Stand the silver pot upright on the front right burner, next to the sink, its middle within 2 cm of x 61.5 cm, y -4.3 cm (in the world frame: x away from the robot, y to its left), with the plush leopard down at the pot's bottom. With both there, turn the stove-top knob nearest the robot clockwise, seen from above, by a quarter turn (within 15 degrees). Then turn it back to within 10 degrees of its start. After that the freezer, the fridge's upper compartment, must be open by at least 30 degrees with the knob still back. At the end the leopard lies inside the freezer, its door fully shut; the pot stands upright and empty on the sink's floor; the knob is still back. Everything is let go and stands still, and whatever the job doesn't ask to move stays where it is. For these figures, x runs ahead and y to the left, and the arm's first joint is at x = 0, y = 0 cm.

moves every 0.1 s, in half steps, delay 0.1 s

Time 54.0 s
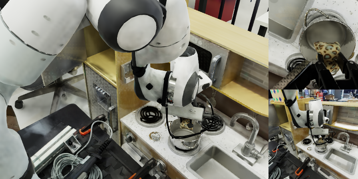C539 R553690437515598512407510536029e494545370

hold
R465486508494496499500
R431472514488492498500
R384452520483490497500
R347432520477490494500
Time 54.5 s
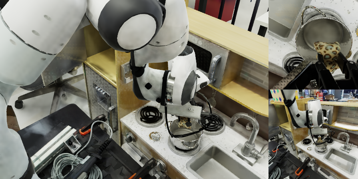C539 R549690439515598512406511533029e492543372

R328414513476492490500
R324402503477494486500
R325400497485500484500
R328402493491502483500
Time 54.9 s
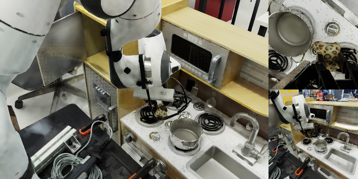C539 R526683448517598506405515526029e480534379

R333408494499506482500
R333412496505508483500
R334418504513510484500
R335420510520510486500
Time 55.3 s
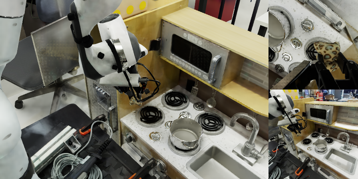C539 R501673453524597506406522526029e463523382

R338424523526504487500
R340426535531498489500
R356428561536490488500
R372428583540484487500
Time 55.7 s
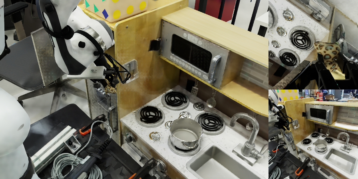C539 R477664461531593518407525528029e450516381

R417432611544480484500
R455436640547480480500
R514454652549488476500
R555478657550496471500
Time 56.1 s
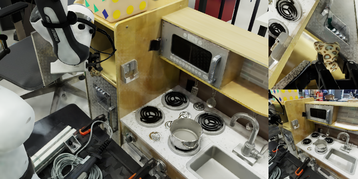C539 R464654477536583542407528524029e444515382

R571512642547504476500
R574540625543510480500
R557560596534512488500
R545568572527510493500
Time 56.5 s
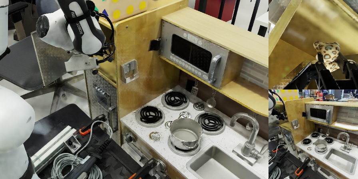C539 R476652497548564560412535532029e448521390

R531568552520508499500
R527564538516506499500
R521560529512504500500
R518556523510504500500
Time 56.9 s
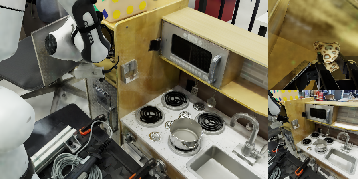C539 R481661505552555566415534540029e453530400

R510542512506502501500
R505528507
R502514500500500502535
R500504498500500500535
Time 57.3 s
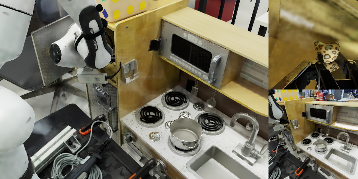C539 R483667508553552567415532542030e455535404

R499500496500500500532
R499502494498500500524
R499502492498500500516
R499502492498500500508
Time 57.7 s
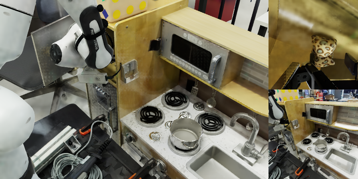C539 R483667508553552567415531542060e455535404

R499502492
R499502492
R499502492
R499502494
R499502494
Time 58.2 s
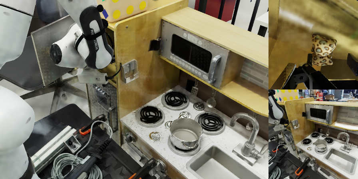C539 R483667508553552567415531542064e455535404

hold
hold
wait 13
R485474484492498499500
R468452469482496499500
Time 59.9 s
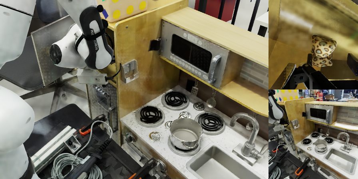C539 R483667507552553567415532542064e455535403

R454426447470494503493
R448404432463494506493
R438380421459492511480
R433364414458490515485
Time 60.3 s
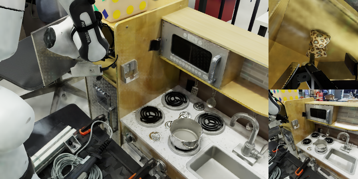C539 R476660502548565559412534534055e451527397

R435362418463488506471
R440366421465486498480
R442376433465478484471
R439386441461472474476
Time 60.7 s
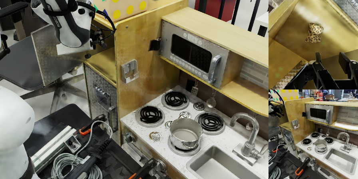C539 R467639493541577548409535521032e442514381

R433392451456462467475
R432396457451456462484
R419402463443448463490
R408406469438442468500
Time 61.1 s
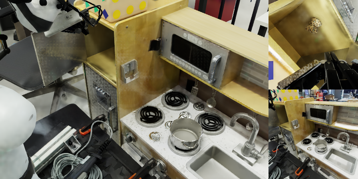C539 R456622489542581541413549494002e432508367

R391422482439436478500
R378434498441432490500
R375458517447430499500
R375478529450430506500
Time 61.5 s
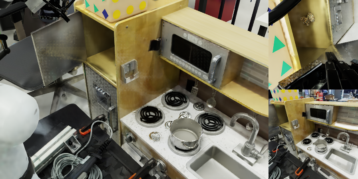C539 R439609487539586533427551453000e425506359

R386506535453430510500
R395530540453428512500
R415560539456430514500
R429580534456430514500
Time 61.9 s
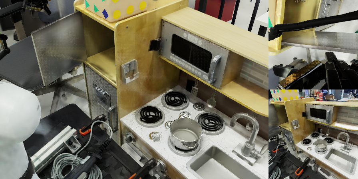C539 R423606490525593527450537421000e425507361

R457594521456432514500
R475596508455432512500
R503574491459438507500
R527550477462444502500
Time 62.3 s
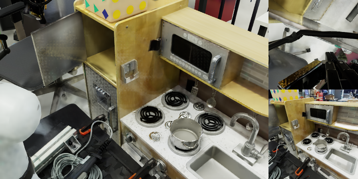C539 R417617492513598517481519404000e427509371

R547526466465450500500
R559510455469452497500
R576506449474452490500
R592504442479450483500
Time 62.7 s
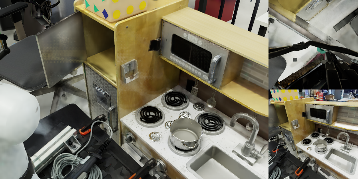C539 R425621488511599506508506400000e429510373

R606502433483454474500
R615502426488458466500
R619502425491466461500
R620502429497472460500
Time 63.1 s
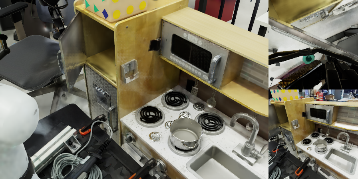C539 R440621481522598504531497405000e430509370

R621502445502476461500
R625502461506476463500
R621502486508470466500
R617504507511466468500
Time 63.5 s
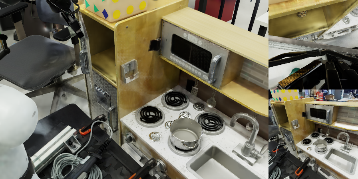C539 R457620476540591510543491410000e429507363

R599506520509462470500
R581506525508462474500
R559508523507468481500
R542510521506476487500
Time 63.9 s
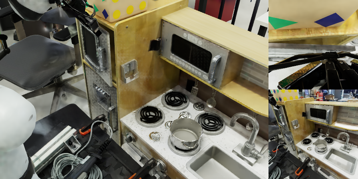C539 R472619478550583525559488420000e430507362

R530512519507484493500
R521514519508490499500
R515516516506496501500
R510518510
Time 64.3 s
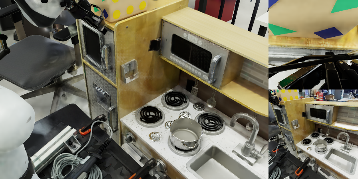C539 R476618481551579533567488426000e431507362

R508518509
R508518509
R508518509
R508518509
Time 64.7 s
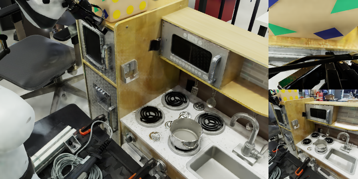C539 R476619481551579534567488427000e431507362

R508516509
R508512509
R508504509
R508498511
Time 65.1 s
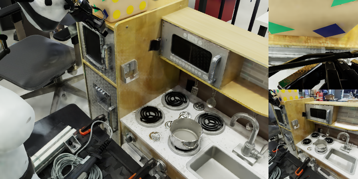C539 R476621481550580534566489426000e432507363

R508494509
R508492509
R508492509
R508492509
R508492509
R508492509
R508492509
R508492509
R500514478503508504500
R493534446506516511500
R492564402508530521500
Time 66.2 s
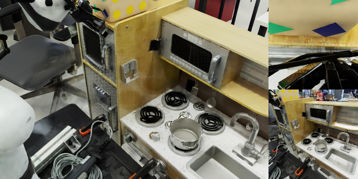C539 R477622480550580533565491424000e433507363

R485586363511542531500
R495594349517562540500
R507590347522578545500
R527578370526590546500
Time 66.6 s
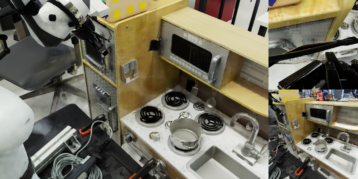C539 R477636466544586527546505411000e434507363

R538570390526598548500
R547566417526604546500
R552572436524606545500
R559578453523608543500
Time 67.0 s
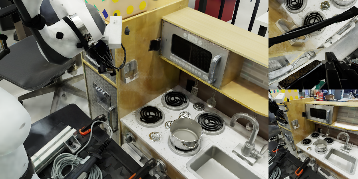C539 R486646451535592520495523403000e439508364

R565582465523608541500
R576584479522610537500
R583584488520610535500
R589588497519610531500
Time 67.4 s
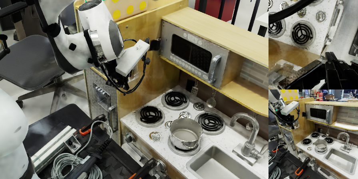C539 R498657444526596514440527425000e449512370

R592590505519610529500
R597592508518612525500
R599592512518612525500
R604592517520612523500
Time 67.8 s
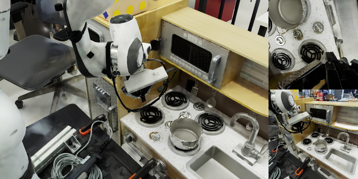C539 R513670442519598511406522473000e461520379

R605592519520612521500
R603590523521610519514
R600588526521608519513
R581574525519590515525
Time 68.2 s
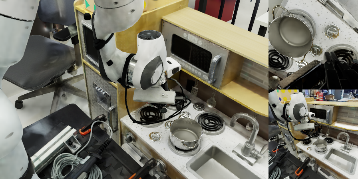C539 R530683442516598510405512530007e473531386

R565560525516574513516
R535536525512546510514
R512514524509526507508
R496498523507512505500
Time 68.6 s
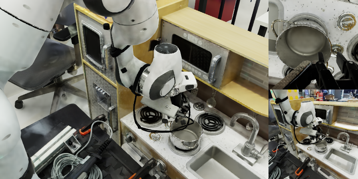C539 R541693443515598511421505562027e481541389

R487490520505506503500
R483488517503504504500
R482488515
R484488511
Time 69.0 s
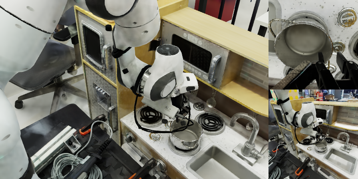C539 R542693444515598513424504565027e482543390

R489488506
R492490499
R495490495
R495492493
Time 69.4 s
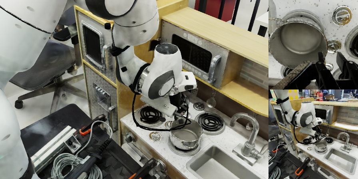C539 R541693446515598514425502566027e481543390

R495494493
R492496491
R493498493
R495500493
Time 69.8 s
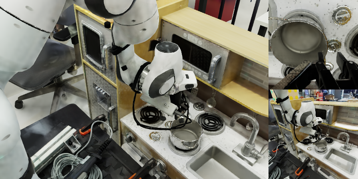C539 R541692446514598513425502566027e481542389

R497500496
R500500498
hold
hold
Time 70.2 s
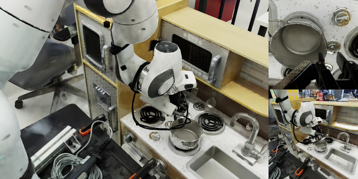C539 R540692446514598513424502565027e481542389

hold
R505526503497502507500
R510550509494502511500
R513566516494502511500
R520580525497502509500
R521584527
